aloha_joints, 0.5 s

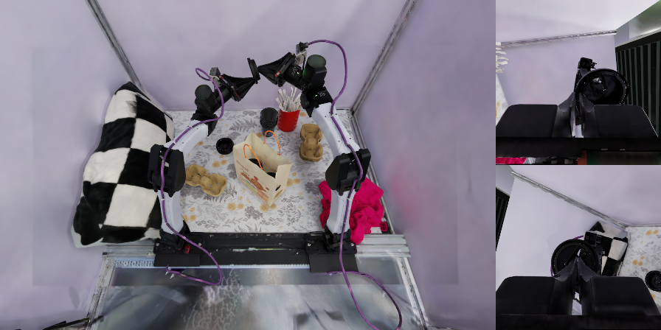R joints 15 116 119 4 -36 72, 512 -30 459, 62 78 11, 37 -16 -92, 0. L joints -19 116 96 39 30 -100, 507 9 411, 60 -75 28, -18 22 96, 8. Camera -184 4 957, 51 2 -86, 1 -100 -2
[-0.337, 2.027, 1.680, 0.676, 0.530, -1.750, 0.09, 0.261, 2.027, 2.083, 0.067, -0.621, 1.258, 0.00]

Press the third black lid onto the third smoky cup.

[-0.336, 2.027, 1.680, 0.677, 0.535, -1.750, 0.00, 0.261, 2.023, 2.089, 0.060, -0.634, 1.260, 0.00]
